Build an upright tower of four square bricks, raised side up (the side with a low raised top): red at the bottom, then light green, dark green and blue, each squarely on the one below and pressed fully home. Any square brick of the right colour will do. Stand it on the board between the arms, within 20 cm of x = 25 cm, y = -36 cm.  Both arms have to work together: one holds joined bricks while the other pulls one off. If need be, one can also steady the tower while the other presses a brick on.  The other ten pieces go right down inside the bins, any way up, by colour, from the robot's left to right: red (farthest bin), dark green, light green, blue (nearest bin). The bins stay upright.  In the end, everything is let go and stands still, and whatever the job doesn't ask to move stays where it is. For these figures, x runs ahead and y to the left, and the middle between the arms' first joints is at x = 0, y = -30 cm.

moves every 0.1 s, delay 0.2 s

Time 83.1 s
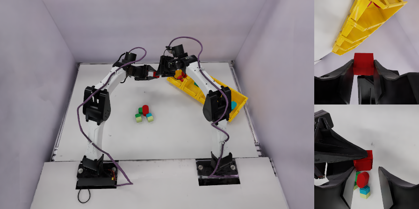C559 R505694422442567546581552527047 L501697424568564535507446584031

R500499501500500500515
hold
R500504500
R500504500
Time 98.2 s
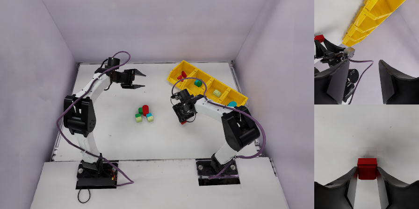C559 R540732368483594528586501551030 L484690407569564535508445583052

R506510487496498497490 L501504501
R507510486496498497490 L500503500
R506509488496498497490
R504505491497499498490
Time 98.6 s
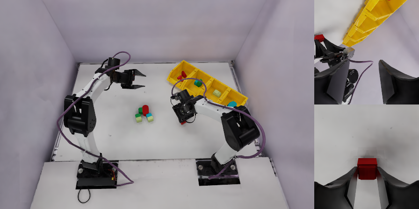C559 R540733367483595528586500552030 L484691407569564534508446584052

R502502495498499499518
R502501496498500499518
R502501497498500499517
R502501498
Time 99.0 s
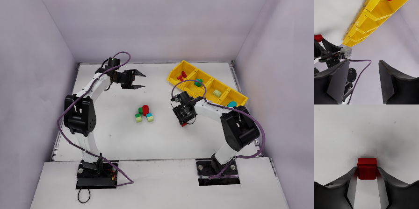C559 R541734366484595526585500553046 L484691407569564534508446584052

hold
hold
hold
hold
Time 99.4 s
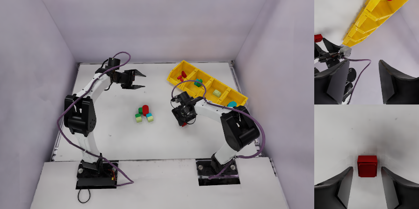C559 R541734365485596525585500553047 L484691407569564534508446584052

hold
R499499502
R499499502
R499499502
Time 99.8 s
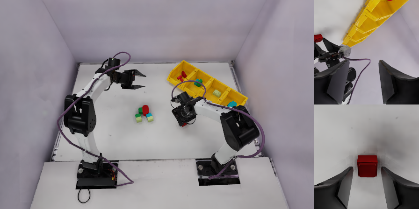C559 R541734365485596524585500553047 L484691407569564534508446584052

R499499502
R499499502
R499499502
R499499501
R498498501
R498498501
R499498502
R499498502
R502483498499498499500
R504467494496496498500
R502453514498493499500
R500445531501491501500
R504452552502490502500
R510467560500489501500
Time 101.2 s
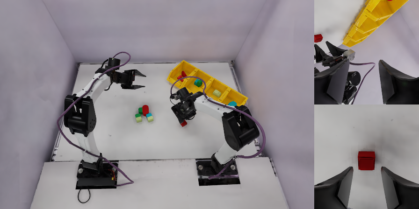C559 R540723371484595525583499556047 L484691407569564534508446584052

R517484562497488499500
R521490561497487499500
R526490561499486501500
R529488562501486502500
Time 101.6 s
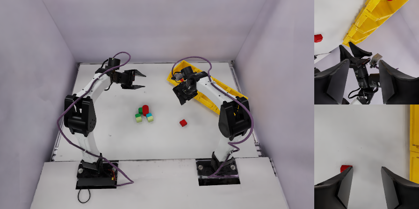C559 R545712398481594529578497562047 L484691407569564534508446584052

R537492559502486502500
R541496557503486501500
R546501552504487501500
R549503550505488501500
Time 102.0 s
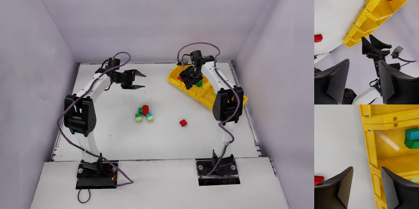C559 R555709419479592532574493567047 L484691407569564534508446584052

R545504542506490501500
R539505537507492501500
R522512516502493502500
R508517502499494502500
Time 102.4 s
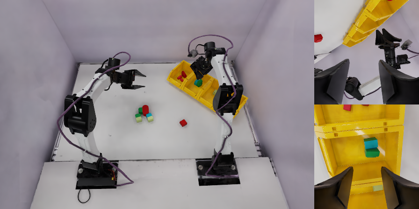C559 R573710436478589539570486570047 L484691407569564534508446584052

R497515494497495503500
R493511494498496503500
R493499499501497503500
R493496501502497503500
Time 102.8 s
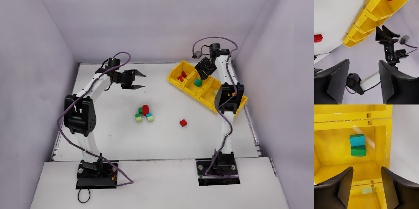C559 R577716437478591536568488572047 L484691407569564534508446584052

R493494501502498503500
R493494500502498503500
R494495500501498503500
R495495499
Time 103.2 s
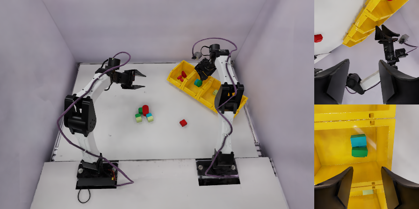C559 R576716437477590536567488573047 L484691407569564534508446584052

R497492500
R498493500
R500493500
R500493500
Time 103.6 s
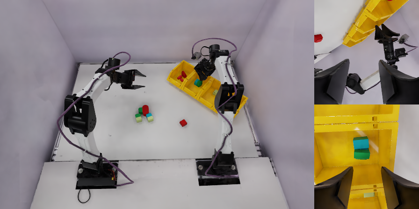C559 R575716437474590536567490574047 L484691407569564534508446584052

R500493500
R500494500
R500496500
R500498499
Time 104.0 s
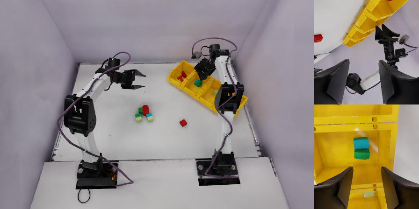C559 R575715437474590536567489574047 L484691407569564534508446584052

hold
hold
hold
R499505502501504500500
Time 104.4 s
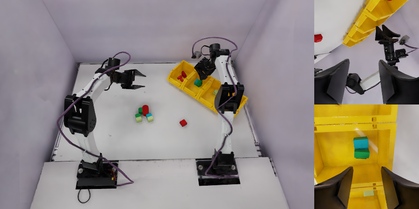C559 R575715437474590536567489574047 L484691407569564534508446584052

R497509505502508501500
R496516504501509501500
R495521504501510500500
R497524505500508500500
R499524504500507499500
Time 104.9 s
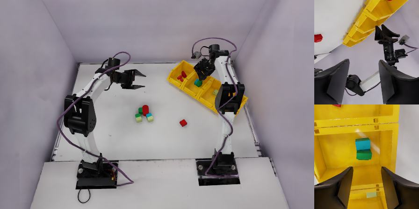C559 R573717436474589538570490571047 L484691407569564534508446584052

R501521507501506499500
R502522506501505498500
R502521506500504498500
R502522506500504498500
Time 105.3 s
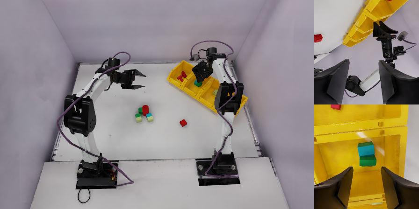C559 R572722437475589538572491569047 L484691407569564534508446584052

R502523504499503498500
R502528502498503498500
R503528499497503498500
R503525499497503498500
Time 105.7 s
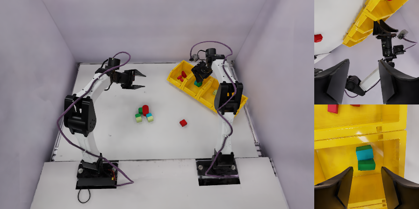C559 R572723438475588540572490568047 L484691407569564534508446584052

R503522500497503498500
R503519500498503498500
R503520500497503498500
R503520500497503498500
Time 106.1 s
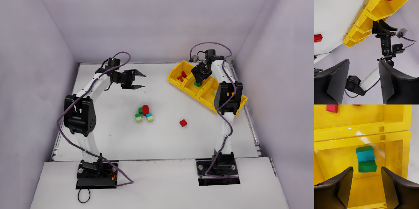C559 R572724438475588539572490568047 L484691407569564534508446584052

R503518499497503499460
R502517499497502499460
R502517498497501499465
R501516497497501499470
